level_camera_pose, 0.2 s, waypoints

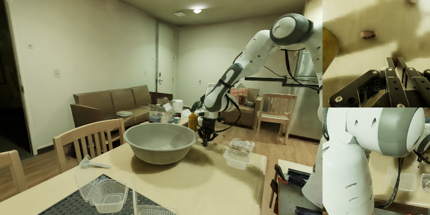R 274 437 909, -9 99 -7, 73 1 -69, 12. Camera 463, 0 23 97, 100 -2 0
R569609477491599493573501431012

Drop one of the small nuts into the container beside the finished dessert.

R579595462491599490575500434000
